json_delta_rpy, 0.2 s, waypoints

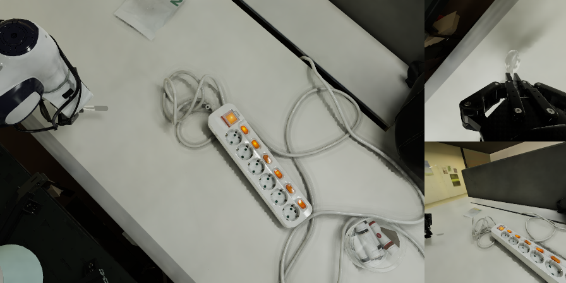R 348 178 66, 1 2 -100, 73 68 2, 9. Camera 311 -277 1039, 19 18 -97, 69 -73 0

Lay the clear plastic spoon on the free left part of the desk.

{"arm": {"position": {"x": 18.9, "y": 36.1, "z": -4.8}, "rotation": {"roll": -0.8, "pitch": 0.8, "yaw": -0.2}, "grip": 0.00}}
